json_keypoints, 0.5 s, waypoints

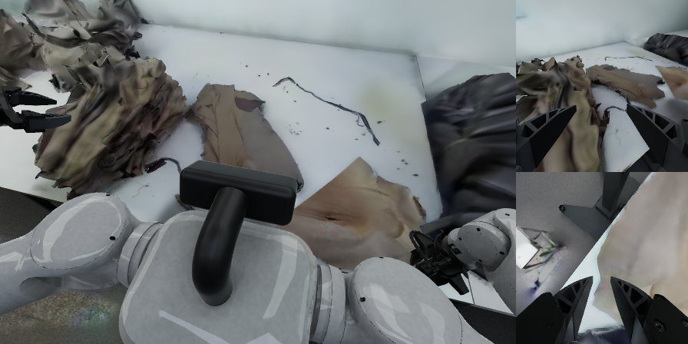R 195 -436 38, -2 4 -100, 80 60 1, 29. L 263 519 328, 73 -39 -56, -48 -88 -1, 90. Camera -65 -53 718, 56 14 -82, 24 -97 0
{"right": {"points": [196.4, -440.2, 158.3, 175.0, -450.4, 38.2, 214.0, -421.4, 38.6]}, "left": {"points": [174.9, 565.3, 395.3, 236.9, 470.5, 327.5, 289.1, 567.1, 329.1]}}

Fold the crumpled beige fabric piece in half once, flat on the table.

{"right": {"points": [193.2, -439.5, 134.9, 170.6, -450.3, 15.1, 210.0, -422.4, 14.8]}}
